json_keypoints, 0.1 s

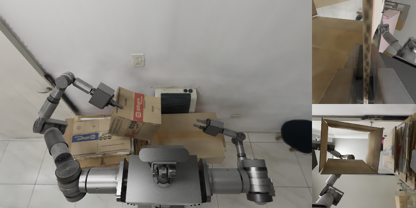R 406 -241 315, 30 95 6, 2 5 -100, 80. L 381 233 579, -28 -80 -53, 7 -57 82, 2. Camera -109 17 1438, 51 2 -86, 1 -100 -2
{"right": {"points": [369.3, -355.1, 308.3, 404.7, -243.5, 364.8, 406.7, -238.3, 265.0]}, "left": {"points": [414.6, 329.4, 642.4, 381.8, 227.1, 587.7, 380.3, 239.8, 569.5]}}

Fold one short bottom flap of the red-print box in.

{"right": {"points": [369.4, -355.2, 308.1, 404.7, -243.7, 364.7, 406.9, -238.5, 264.9]}, "left": {"points": [411.1, 326.2, 643.8, 379.4, 225.4, 585.9, 378.9, 237.1, 569.5]}}
